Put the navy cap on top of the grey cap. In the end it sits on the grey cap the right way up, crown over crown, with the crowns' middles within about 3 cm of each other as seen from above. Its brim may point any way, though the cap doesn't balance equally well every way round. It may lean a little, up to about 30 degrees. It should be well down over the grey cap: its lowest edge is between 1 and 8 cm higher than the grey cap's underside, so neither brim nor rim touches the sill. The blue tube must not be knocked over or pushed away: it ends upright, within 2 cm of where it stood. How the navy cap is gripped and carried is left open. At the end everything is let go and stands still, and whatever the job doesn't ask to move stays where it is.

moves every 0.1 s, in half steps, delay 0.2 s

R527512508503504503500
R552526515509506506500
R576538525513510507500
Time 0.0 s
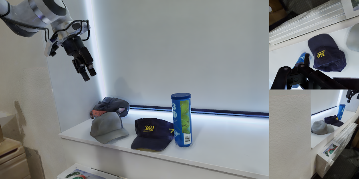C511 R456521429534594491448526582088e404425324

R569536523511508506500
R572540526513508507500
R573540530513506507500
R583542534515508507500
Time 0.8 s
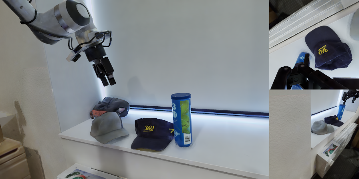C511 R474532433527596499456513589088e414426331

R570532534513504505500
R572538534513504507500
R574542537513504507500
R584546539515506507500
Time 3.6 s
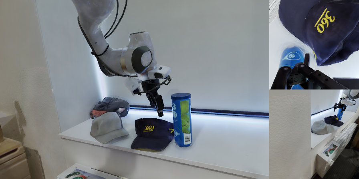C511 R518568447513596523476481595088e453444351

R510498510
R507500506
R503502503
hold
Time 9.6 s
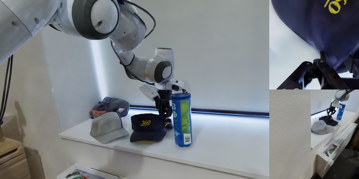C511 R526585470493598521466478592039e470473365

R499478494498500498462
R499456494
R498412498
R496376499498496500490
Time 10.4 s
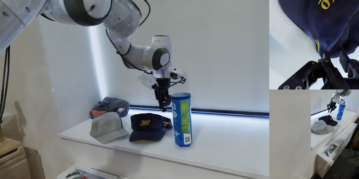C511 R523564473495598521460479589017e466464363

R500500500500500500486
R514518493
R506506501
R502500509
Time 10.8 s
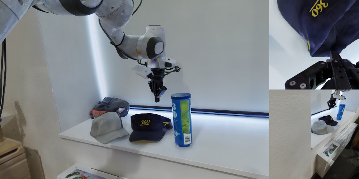C511 R521561472495598520458480589000e463461362

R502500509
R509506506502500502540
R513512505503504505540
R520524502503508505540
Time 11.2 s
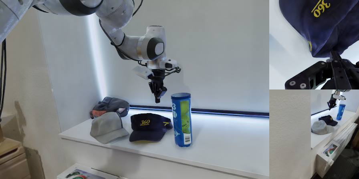C511 R521561472495598520459480589008e464461362

R524534501503512507540
R526550504503514507540
R525562506505514507536
R520572511505510505527
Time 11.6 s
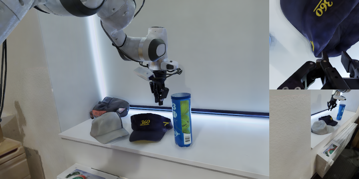C511 R523564471495598520462480590039e465463362

R515576514503506505518
R511566515503504505510
R509556514
R511546517
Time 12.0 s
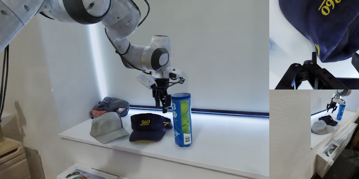C511 R524574470494598521465479591067e467466363

R513538515
R513532515
R513530515
R513526515
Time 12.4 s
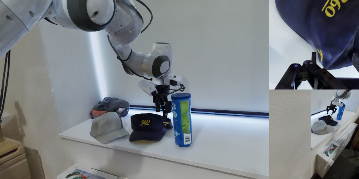C511 R524580470493597521466478591067e469470364

R511526515
R512528513
R512526513
R513522513
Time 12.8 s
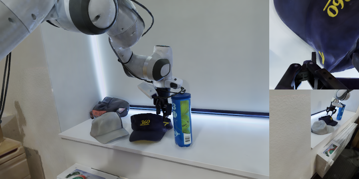C511 R524582470492597522467477592067e469471365

R513516513
R513512513
R513510513
R512508513
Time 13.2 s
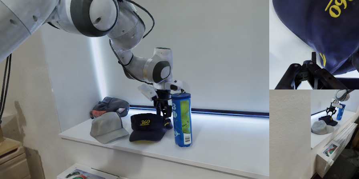C511 R524584470492597522467477592067e469472365

R512510513
R510510510
R508508508
R505504503
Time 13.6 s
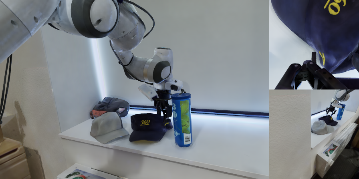C511 R525585472493597522467477592067e470473366

hold
hold
R499496496
R497498495
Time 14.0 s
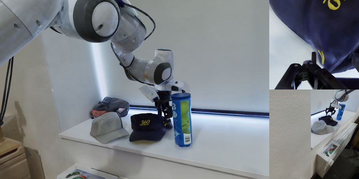C511 R526586472493597522467477591067e470475366

R495498495
R495498495
R495498495
R495498495
R497498495
R497498497
R497496497
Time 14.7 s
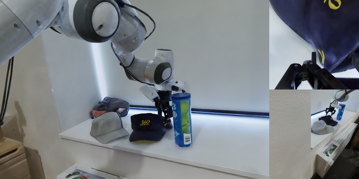C511 R526586472493597522466477591067e470475366

R498496498
R498496498
R495496493498502498500
R494494489497504497500
R494494489497504497460
R494494489496504499460
R496496489498506500460
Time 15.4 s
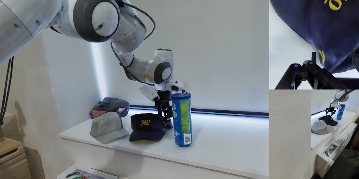C511 R525585472493597522466477591064e470475366

R496498489498506500460
R496500489498506500460
R496500489498506500463
R498500491498504498463
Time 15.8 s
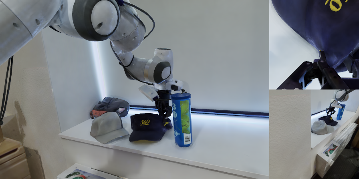C511 R525585472493598521466478591038e469474366

R499500496498502498463
hold
hold
R501500504
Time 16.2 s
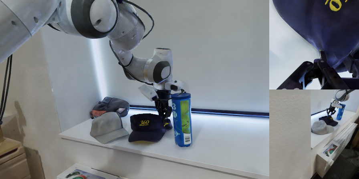C511 R525585470494598520468479592037e469473366

R503500505
R503500505
R503500505
R503500503
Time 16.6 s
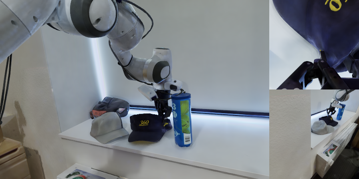C511 R525585470494598520468479592037e469472366

hold
hold
hold
hold
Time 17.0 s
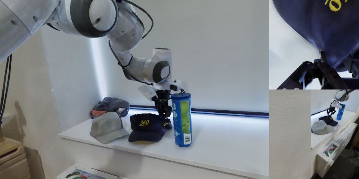C511 R525585470495598520468479592037e469472366

R506500501
R510498500
R516492501
R520488500
R518478502
R516470501
R510474500
R504480499
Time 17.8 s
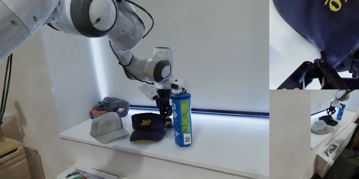C511 R527583470496598521468479592037e469472366

R501488496
R499492496499498506490
R499494496
R498496500
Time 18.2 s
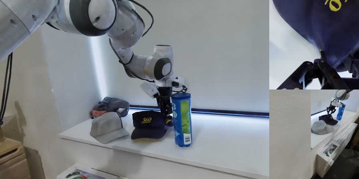C511 R528581470496598520468479593037e469472366

R498496502
R495498503
R495502505
R497502505
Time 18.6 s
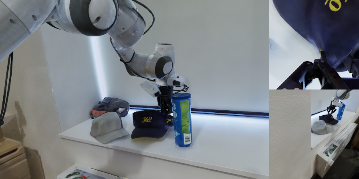C511 R528580470495598520468479592037e469472365

R497504503
R500504502
R500504502
R500504502
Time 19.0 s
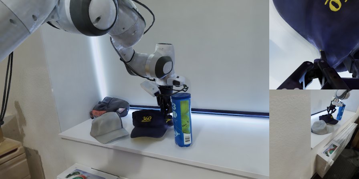C511 R528580470494598521468479592037e469472365

R502504500
R502484500
R502462500
R493422505500494500490
R484388507498486500490
R456376515498472498490
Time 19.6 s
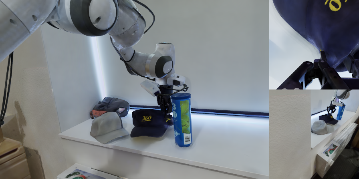C511 R528578471494598521467478592037e469470365

R433380524497462495490
R416408529497460495490
R412438530497460495490
R423462524497466495490
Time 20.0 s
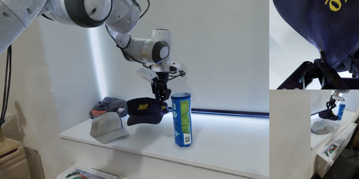C511 R520561476490597521453477585037e466466364

R425478523495466495490
R425482523495466493490
R432484520495468493490
R429482523496468491490
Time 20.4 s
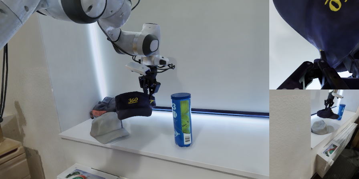C511 R507557482486597519439476575037e463463366

R429484525494466490490
R435484525494468489490
R434486529496468489490
R434490533496466489490
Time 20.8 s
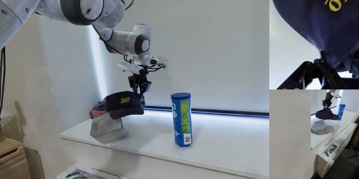C511 R495555487483597516427477564037e460463368

R438492529498468491490
R437496535498468491490
R439500538498468491490
R444504539498470491490
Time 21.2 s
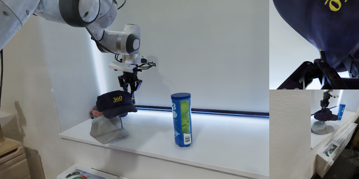C511 R483553491483598514417478551037e457463371

R463506531498478491490
R472506527499482494490
R480504524499484494490
R483502521499486494490
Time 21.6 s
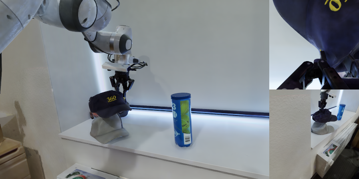C511 R473553496482598511410479539037e454465375

R485502521499486494490
R486502519497488493490
R488504518498490491490
R490504518500492492490
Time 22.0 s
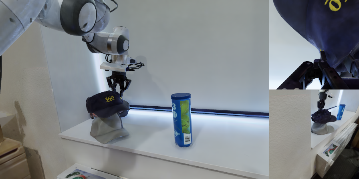C511 R469553498481598509408479533037e453466376

R492504517500492492490
R493502515499492494490
R497502514499494494490
R502502511499496494490
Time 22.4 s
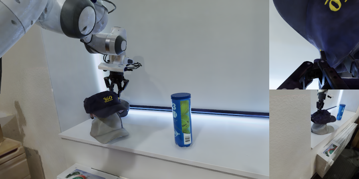C511 R466554499481598509407479529037e452467378

R506502510499498494490
R508502508499500494490
R509502506497500493490
R509502506498500491490
